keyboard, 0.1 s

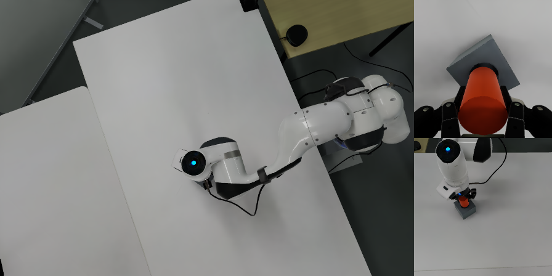R -17 1377 91, 7 100 0, -36 3 93, 46. Camera 1504, 0 99 16, 100 0 0

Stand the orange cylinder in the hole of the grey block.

> x41
